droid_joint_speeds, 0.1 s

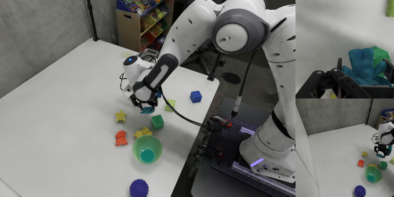R joints -1 40 -1 -112 -9 140 -101, 554 -31 95, -20 -11 -97, -93 -30 22, 68. Camera 257 523 892, 32 -58 -75, -88 -47 0

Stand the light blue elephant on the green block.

[-0.46, 0.07, 0.31, 0.17, 0.33, -0.45, -0.76, 0.69]
